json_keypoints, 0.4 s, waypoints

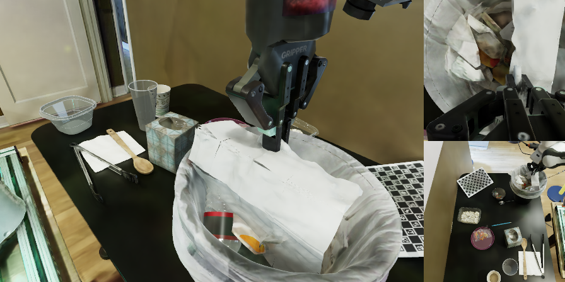R 344 -354 342, 8 -8 -99, -100 0 -8, 9. Camera 126 -487 498, 55 62 -56, 76 -64 5
{"arm": {"points": [334.5, -345.2, 461.5, 358.1, -354.3, 343.3, 329.7, -354.3, 341.1]}}

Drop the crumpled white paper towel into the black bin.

{"arm": {"points": [343.8, -354.9, 360.0, 364.5, -365.8, 241.9, 344.3, -365.8, 240.1]}}
